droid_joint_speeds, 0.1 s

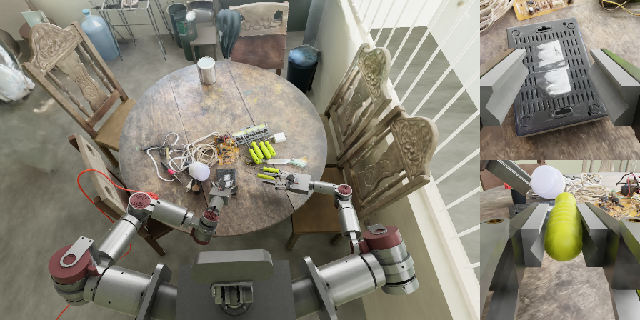R joints 117 -73 -77 -44 97 76 -103, 483 -153 89, 32 93 -16, 95 -32 0, 21. L joints 20 94 12 -84 -21 85 -106, 478 34 78, 73 -15 -67, -20 -98 0, 48. Camera -112 -18 1276, 51 -1 -86, -5 -100 -1

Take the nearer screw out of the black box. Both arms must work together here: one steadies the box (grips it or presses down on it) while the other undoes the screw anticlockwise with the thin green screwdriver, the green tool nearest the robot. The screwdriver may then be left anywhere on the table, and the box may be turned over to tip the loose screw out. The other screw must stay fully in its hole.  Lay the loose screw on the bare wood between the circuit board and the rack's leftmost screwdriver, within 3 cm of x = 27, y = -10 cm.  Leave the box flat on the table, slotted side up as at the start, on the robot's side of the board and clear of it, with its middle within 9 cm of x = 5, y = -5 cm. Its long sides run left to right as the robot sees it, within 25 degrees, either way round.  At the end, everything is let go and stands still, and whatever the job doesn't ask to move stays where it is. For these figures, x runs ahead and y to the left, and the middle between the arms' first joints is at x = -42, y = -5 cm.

[0.00, 0.00, 0.00, 0.00, 0.00, 0.00, 0.00, 1.00, 0.01, -0.01, 0.01, 0.00, 0.00, -0.02, 0.00, 0.40]
